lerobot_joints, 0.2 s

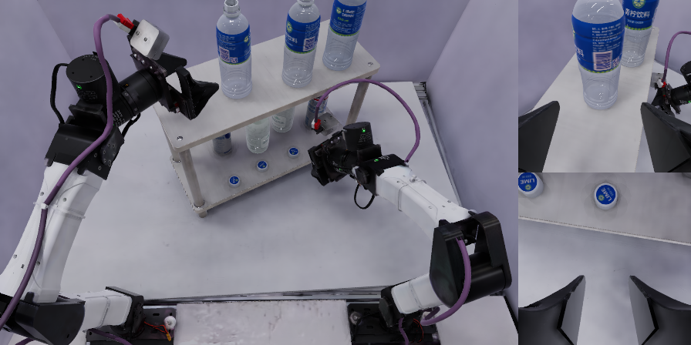R joints 17 84 54 -14 -14 -12, 355 -161 123, 60 44 -67, 59 -81 -1, 44. L joints -18 74 90 -16 29 0, 346 116 461, 70 -72 0, -72 -70 1, 84. Camera -169 14 942, 53 -1 -85, -2 -100 0
{"right_j1.pos": 16.7, "right_j2.pos": 83.6, "right_j3.pos": 54.2, "right_j4.pos": -14.4, "right_j5.pos": -14.4, "right_j6.pos": -12.5, "right_grip.pos": 50, "left_j1.pos": -18.2, "left_j2.pos": 73.8, "left_j3.pos": 89.7, "left_j4.pos": -16.1, "left_j5.pos": 29.0, "left_j6.pos": -0.2, "left_grip.pos": 95}

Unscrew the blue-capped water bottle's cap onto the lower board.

{"right_j1.pos": 16.7, "right_j2.pos": 83.6, "right_j3.pos": 54.0, "right_j4.pos": -14.5, "right_j5.pos": -14.5, "right_j6.pos": -12.5, "right_grip.pos": 50, "left_j1.pos": -18.2, "left_j2.pos": 74.0, "left_j3.pos": 89.8, "left_j4.pos": -16.5, "left_j5.pos": 29.0, "left_j6.pos": -0.1, "left_grip.pos": 96}
